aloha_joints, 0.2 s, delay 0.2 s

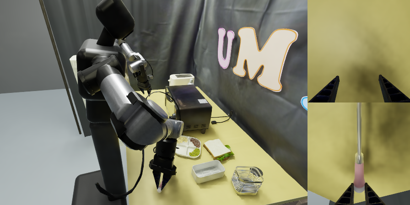R joints -32 -78 64 -116 -57 81 -88, 157 -416 40, -21 -27 -94, 79 -61 -1, 17. L joints -53 91 -77 -133 47 64 -18, 288 345 117, 28 20 -94, 57 -82 0, 60. Camera 14 -826 728, 24 83 -50, 96 -28 -1
[-0.923, 1.586, -1.350, -2.316, 0.823, 1.119, -0.323, 0.58, -0.561, -1.360, 1.125, -2.025, -0.997, 1.408, -1.541, 0.17]

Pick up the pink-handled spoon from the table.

[-0.923, 1.586, -1.350, -2.316, 0.823, 1.119, -0.323, 0.58, -0.643, -1.229, 1.048, -1.830, -1.158, 1.494, -1.401, 0.00]
